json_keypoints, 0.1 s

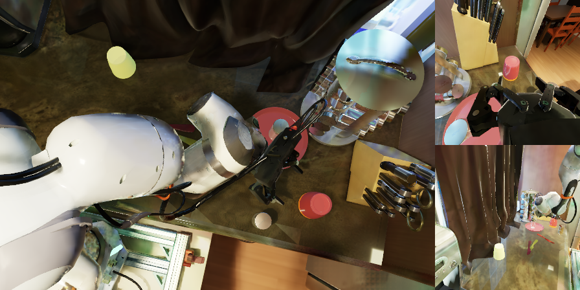R 261 -480 121, -29 -73 -62, -93 36 2, 88. Camera 146 -314 1024, 20 4 -98, 22 -98 0
{"arm": {"points": [295.4, -392.5, 195.0, 310.8, -499.3, 119.9, 210.3, -461.1, 121.9]}}

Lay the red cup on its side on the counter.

{"arm": {"points": [291.0, -405.8, 185.3, 310.7, -514.4, 113.9, 208.9, -479.7, 113.9]}}
